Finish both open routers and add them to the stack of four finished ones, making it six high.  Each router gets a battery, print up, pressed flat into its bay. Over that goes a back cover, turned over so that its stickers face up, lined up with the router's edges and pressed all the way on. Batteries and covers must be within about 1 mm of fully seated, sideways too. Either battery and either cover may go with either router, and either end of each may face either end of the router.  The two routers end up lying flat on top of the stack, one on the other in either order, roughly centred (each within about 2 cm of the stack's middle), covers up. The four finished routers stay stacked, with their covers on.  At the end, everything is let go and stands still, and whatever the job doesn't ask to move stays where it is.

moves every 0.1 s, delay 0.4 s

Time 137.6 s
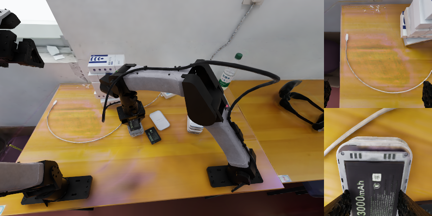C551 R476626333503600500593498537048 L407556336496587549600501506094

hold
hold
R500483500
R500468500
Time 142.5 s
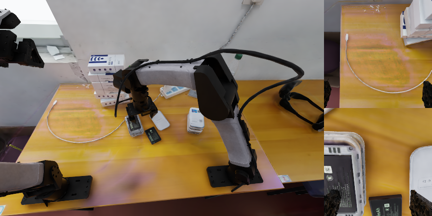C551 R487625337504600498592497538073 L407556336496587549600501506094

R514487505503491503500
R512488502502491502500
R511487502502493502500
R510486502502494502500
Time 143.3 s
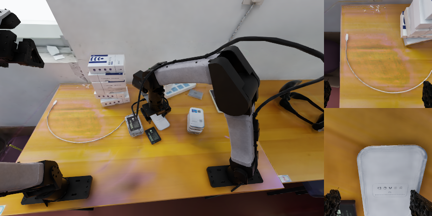C551 R502630341504600498587498548073 L407556336496587549600501506094

R507483500502496501500
R505482499502497501500
R503482498502497501500
R503482497501497500500
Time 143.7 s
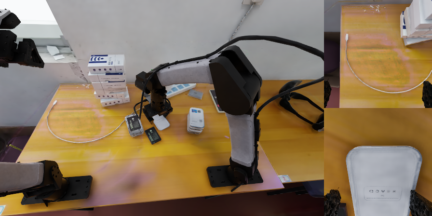C551 R504631341504600498586498551073 L407556336496587549600501506094

R503481498
R503480498
R503482498
R503486497
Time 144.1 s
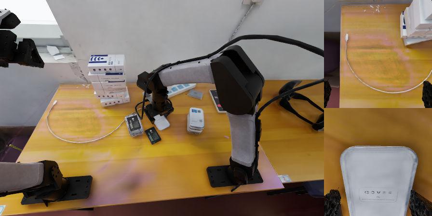C551 R505632342503600499586498552073 L407556336496587549600501506094

R503493498
R501497499
hold
hold
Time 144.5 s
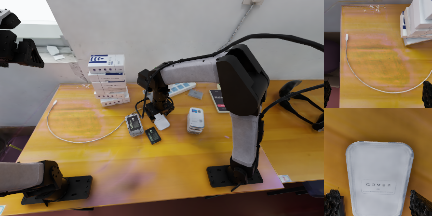C551 R505628342501600500585499553073 L407556336496587549600501506094

hold
R500502500
R500502500
hold
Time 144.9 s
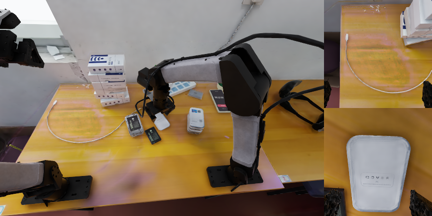C551 R505626341503600499585498553073 L407556336496587549600501506094

R500502500
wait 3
R501506500500501501500
R502509499500502502500
R503511498
R502510498501502502500
R499509500501502503500
R497508501501502503500
R497506501501502503500
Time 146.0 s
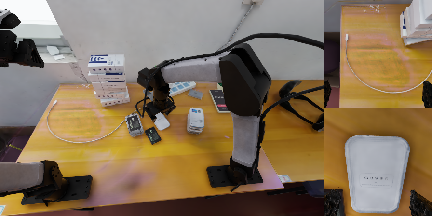C551 R506628341503600499584498553073 L407556336496587549600501506094

R498506501501502503500
R499507500
R499505500
R499504500
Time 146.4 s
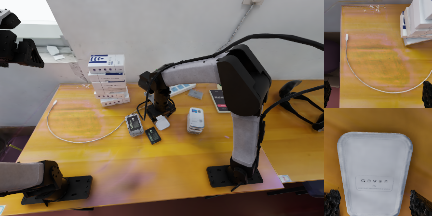C551 R506630341503600500585498553073 L407556336496587549600501506094

R499503500
R499503500
R500503499
R499502499
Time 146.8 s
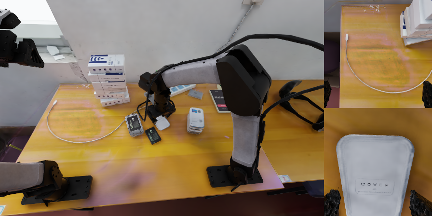C551 R506631341502600500585498553073 L407556336496587549600501506094

hold
R498499501
hold
hold
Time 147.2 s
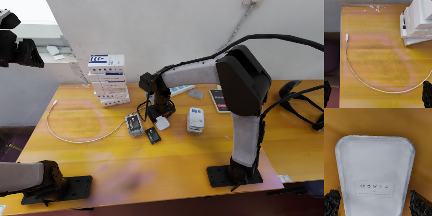C551 R506632341502600500585498553073 L407556336496587549600501506094

hold
hold
hold
R500484499
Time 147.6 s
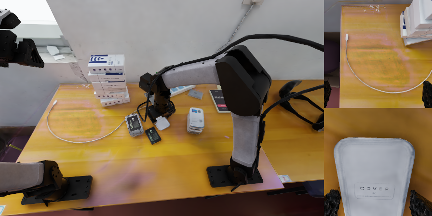C551 R506632341501600501585498552073 L407556336496587549600501506094

R500470499
R501477499
R500488500
R502503498
R503508497498500497500
R503511497498500497500
R503514497498500497500
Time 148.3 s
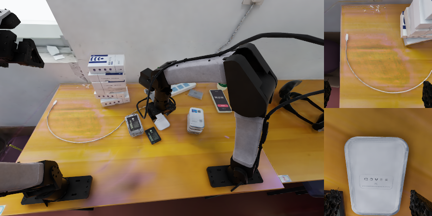C551 R505627342499600502586500552073 L407556336496587549600501506094

R503517497498500497500
R502516498498500497500
R501515499
R500515499
R501515499498499498500
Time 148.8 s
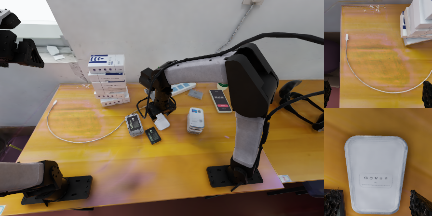C551 R506627341499600502586500552073 L407556336496587549600501506094

R502515498498499497500
R502515498498499497500
R501513499498499497500
R501513499498499497500
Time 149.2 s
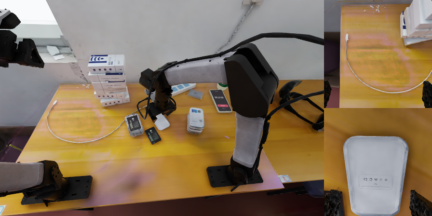C551 R506628342499600503586500551073 L407556336496587549600501506094

R502512498498499497500
R501508499
R500503500
hold
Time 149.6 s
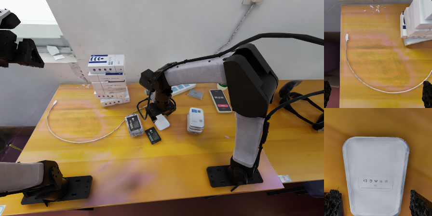C551 R506629341499600502586500551073 L407556336496587549600501506094

hold
hold
hold
hold
